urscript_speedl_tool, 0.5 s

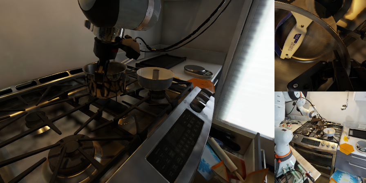R -127 215 463, -24 97 10, 2 11 -99, 8. Camera 333, 2 45 89, 100 -4 0

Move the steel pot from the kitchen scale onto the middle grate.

speedl(in_tool([0.002, 0.002, 0.007, 0.03, 0.02, -0.01]), a=5)
rq_move(255)
